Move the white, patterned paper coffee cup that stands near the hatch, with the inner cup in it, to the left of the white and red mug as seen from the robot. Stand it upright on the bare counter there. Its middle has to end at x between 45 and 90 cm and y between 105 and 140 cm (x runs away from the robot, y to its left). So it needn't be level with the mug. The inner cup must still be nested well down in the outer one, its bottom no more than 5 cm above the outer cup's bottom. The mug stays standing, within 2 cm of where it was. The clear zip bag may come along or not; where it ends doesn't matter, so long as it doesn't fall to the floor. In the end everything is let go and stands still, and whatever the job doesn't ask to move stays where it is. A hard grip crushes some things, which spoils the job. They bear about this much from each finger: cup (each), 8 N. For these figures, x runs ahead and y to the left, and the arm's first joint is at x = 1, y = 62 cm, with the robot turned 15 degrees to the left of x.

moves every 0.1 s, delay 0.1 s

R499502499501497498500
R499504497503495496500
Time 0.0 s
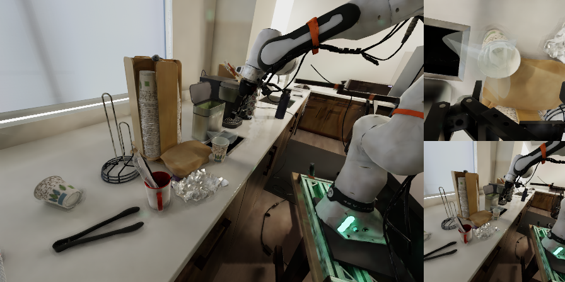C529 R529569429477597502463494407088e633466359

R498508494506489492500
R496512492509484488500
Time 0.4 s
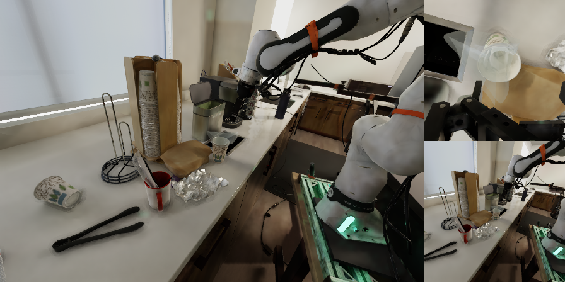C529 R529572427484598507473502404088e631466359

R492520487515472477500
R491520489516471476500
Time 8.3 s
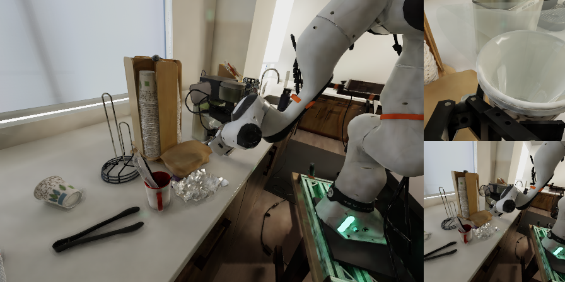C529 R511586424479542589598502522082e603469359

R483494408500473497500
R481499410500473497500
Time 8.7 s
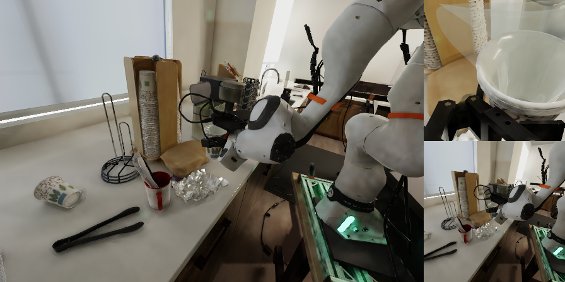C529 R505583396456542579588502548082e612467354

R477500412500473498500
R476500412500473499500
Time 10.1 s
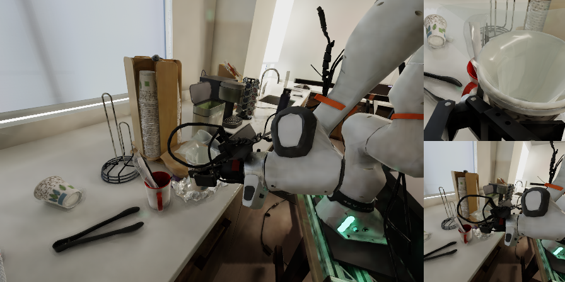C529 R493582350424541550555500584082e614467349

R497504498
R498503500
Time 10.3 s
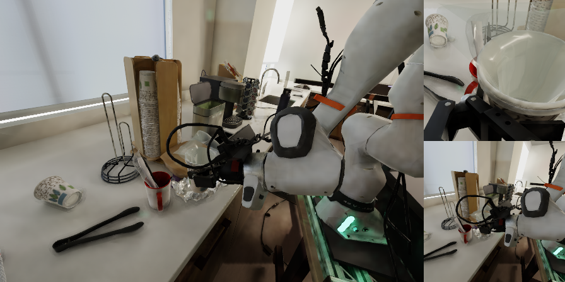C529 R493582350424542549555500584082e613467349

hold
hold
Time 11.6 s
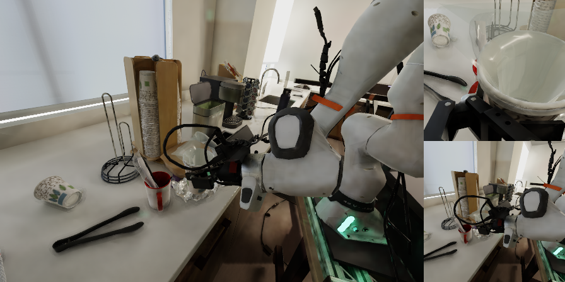C529 R491582348423542548554501584082e611467349

R456507452501497498500
R448510445502498498500
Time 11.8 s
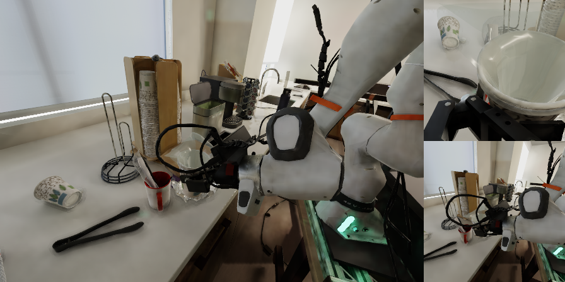C529 R487581342422541546552503586082e609468348

R442514443502498498500
R439518443503498497500
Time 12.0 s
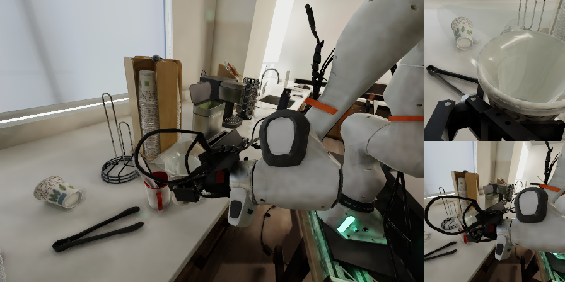C529 R482581336420541544550503587082e605469347

R436524446503498497500
R433528449503498497500
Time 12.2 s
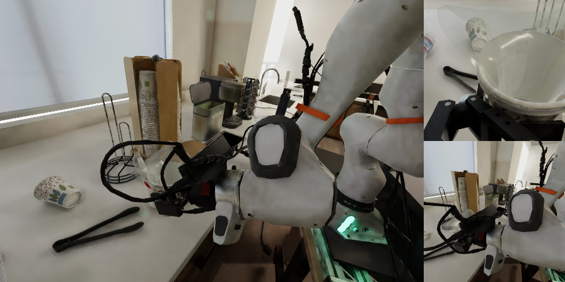C529 R472582325419541542547503588082e595473344

R432536455502498497500
R431542460502499498500
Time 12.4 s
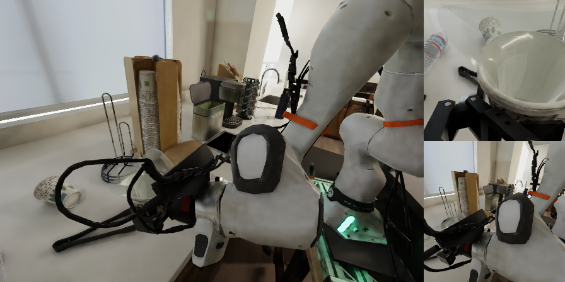C529 R463584317418541540545503589082e587477342

R441551470502499498500
R451556477503499499500
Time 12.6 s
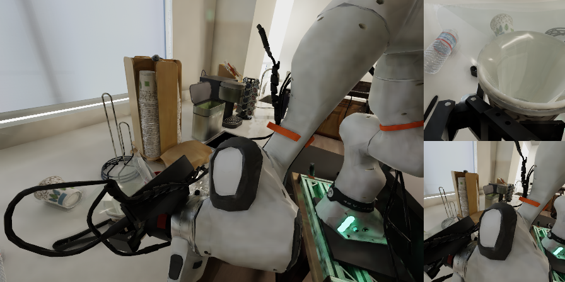C529 R454589311418542538544503590082e579483339

R466556486503498499500
R477552492503499499500
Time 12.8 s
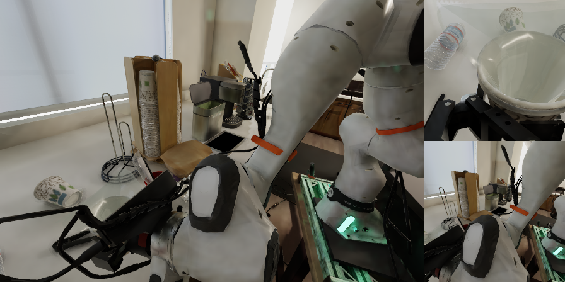C529 R449594308418543538543503590082e573489338

R486543496
R491535497
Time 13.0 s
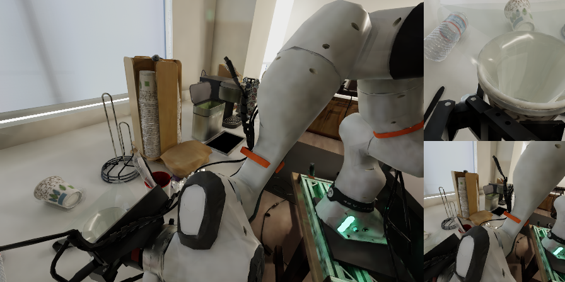C529 R446603306418543537541501591082e568494336

R494528498
R495524498
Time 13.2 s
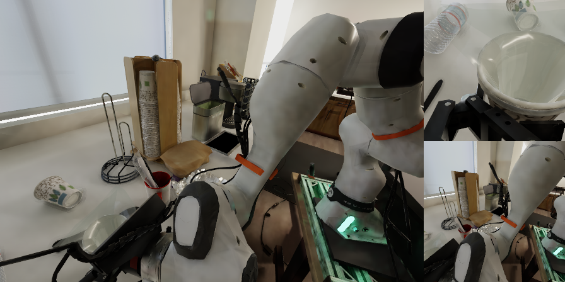C529 R445609306418544537541500591082e565498335

R498522498
R501521498
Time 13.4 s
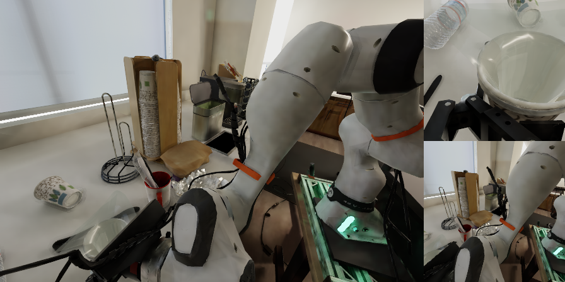C529 R444613306418544536541500591082e563501334

R503519498
R505518497
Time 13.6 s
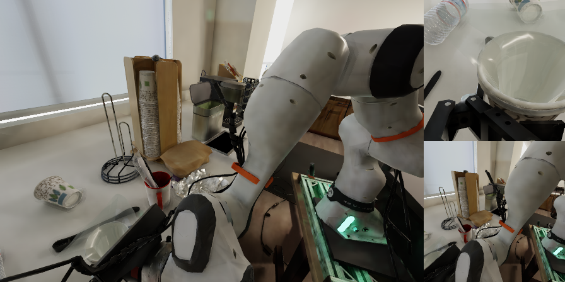C529 R445616305418544536541500591082e562502334

R504513498
R502509499
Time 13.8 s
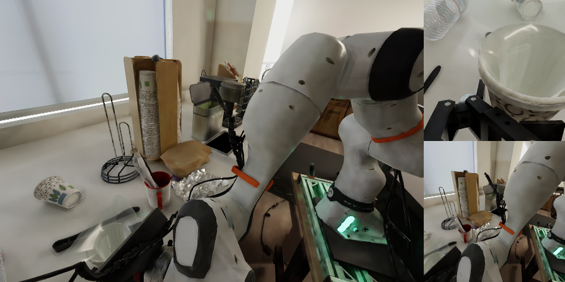C529 R446618305418544536541500591082e562503333

R500505501
R499503502
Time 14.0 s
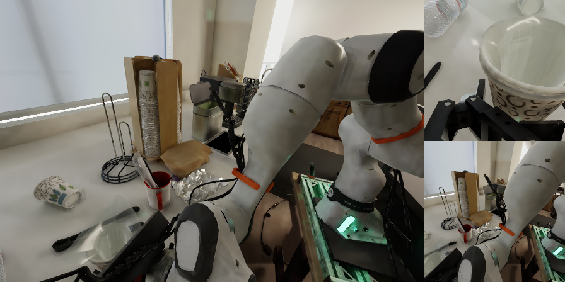C529 R446619304418544536541500591082e562504332

R499502502
R499503502
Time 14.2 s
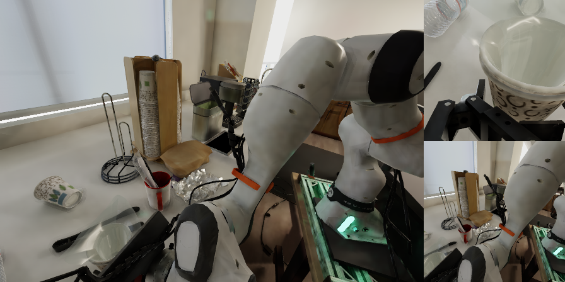C529 R446619304418544537541500591082e561504332

R499503501
R500503500
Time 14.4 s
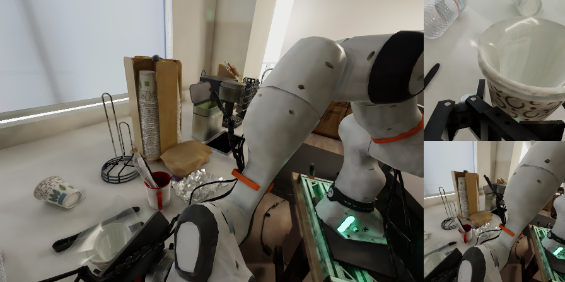C529 R446619305418543537541500591082e561504332

hold
hold
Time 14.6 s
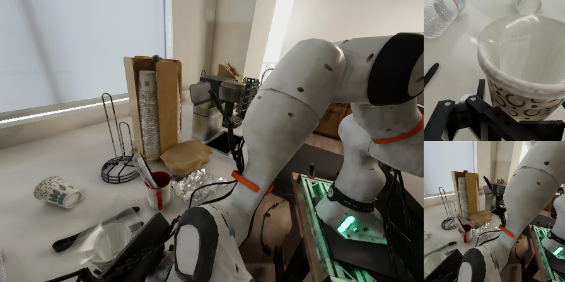C529 R446620305418543538542500591082e561505332

hold
hold
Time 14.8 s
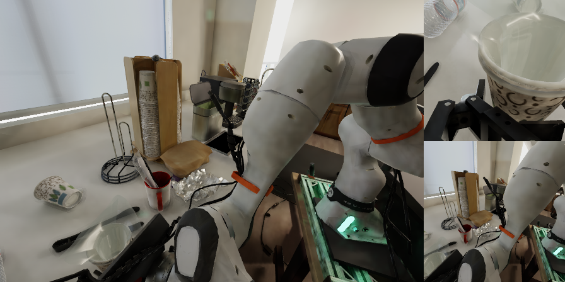C529 R446620305418542538542500591082e561505332

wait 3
R500500500500499500506
R500501500500499500506
R505500500500500500505
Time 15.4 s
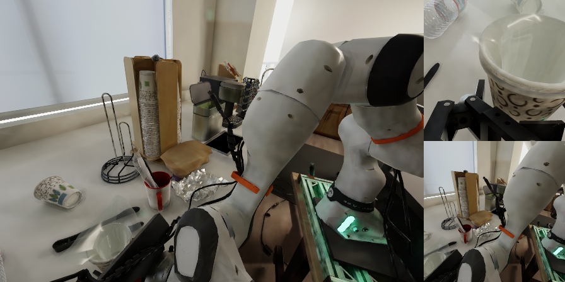C529 R446620304418542538542500591086e561505332

R510500501
R517500498
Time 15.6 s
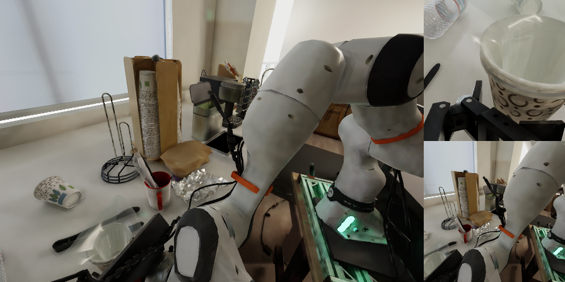C529 R446620304417542538542500591088e561505332

R523500495
R530497492
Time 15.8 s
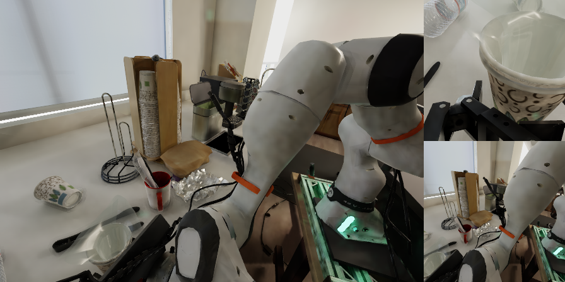C529 R447621304417542538542500591088e561505331

R535494490
R541486488
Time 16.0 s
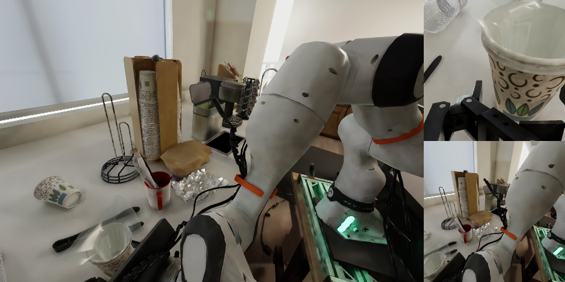C529 R450622302417542537541500591088e562505330

R545479487
R544473490
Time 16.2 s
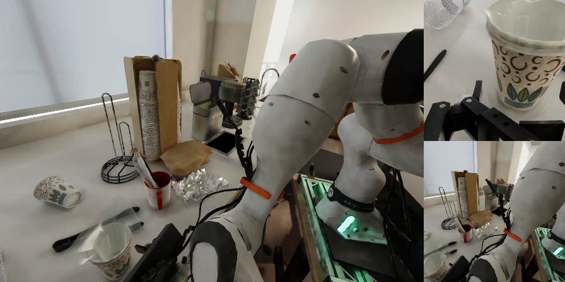C529 R454621299417542537541500591088e563503329

R542468492
R534471498
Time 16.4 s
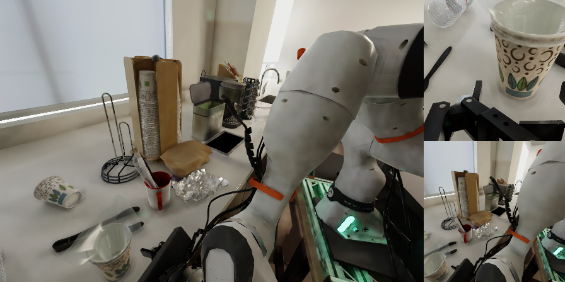C529 R458619297417541537540500591088e565501328

R528476502
R521484506
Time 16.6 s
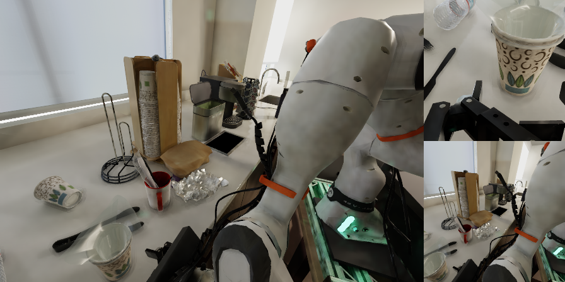C529 R462614294416541536540501591088e569497328

R516491508
R513495507
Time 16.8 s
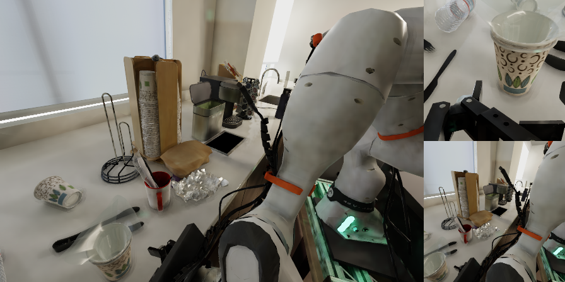C529 R464612294416541536540501591088e570495328

R512496506
R509496505
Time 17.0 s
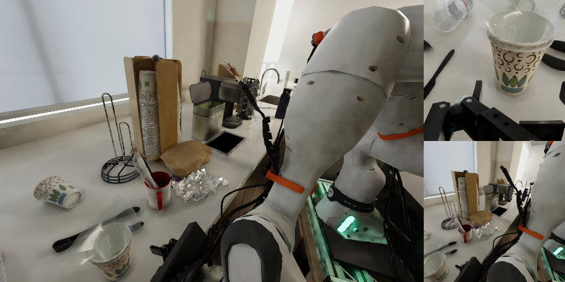C529 R465612295417541537541501591088e571494329

R506496503
R503497501
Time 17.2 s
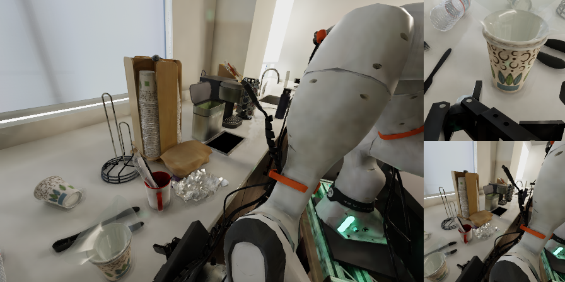C529 R466612296417542538542501591088e571493329

hold
hold
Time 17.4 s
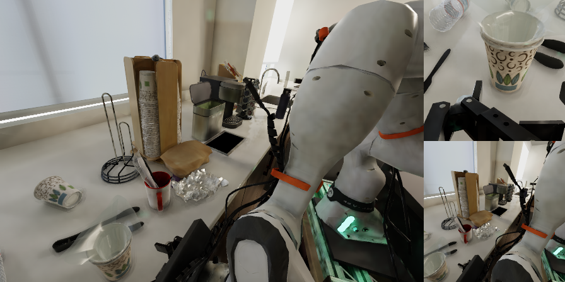C529 R467611296418542538542501591088e572492329

R498501500
R498502500
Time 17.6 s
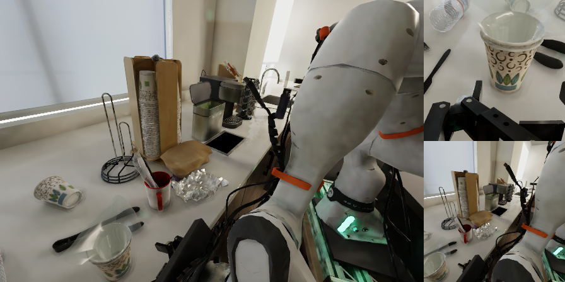C529 R467611296418542538542501591088e572492329

R498502500
R498502500
R498502500
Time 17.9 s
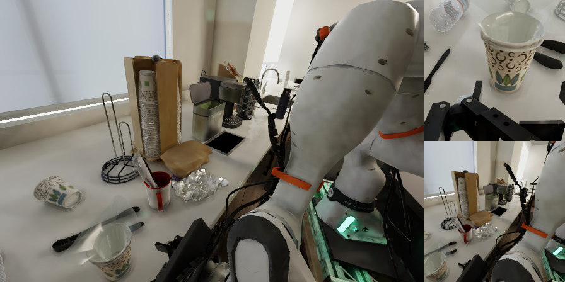C529 R467611296418542538542500591088e572492329

R498502499
R498502499
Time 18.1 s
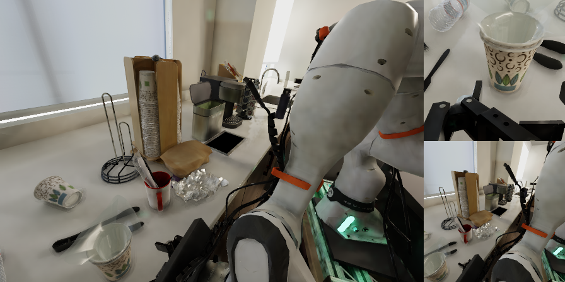C529 R467611296418542538542500591088e572492329

R499502498
R499502498
R499502499
R498502499
R498501499
R498501499
R498501499
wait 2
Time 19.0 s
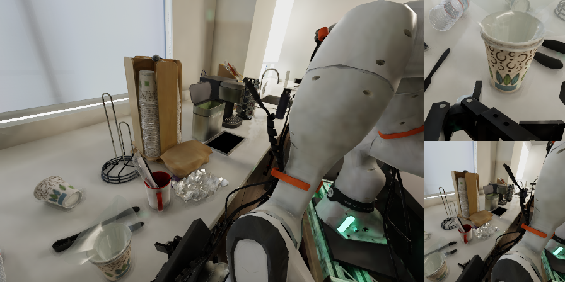C529 R467611296418542538542500591088e572492329

hold
hold
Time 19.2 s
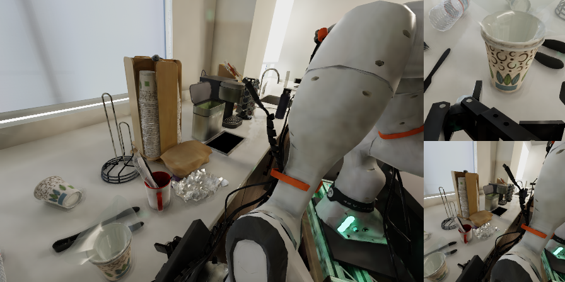C529 R467611296418542538542500591088e572493329

hold
hold
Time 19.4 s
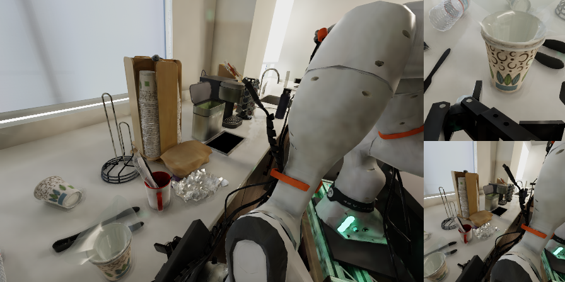C529 R467611296418542538542500591088e572493329

done
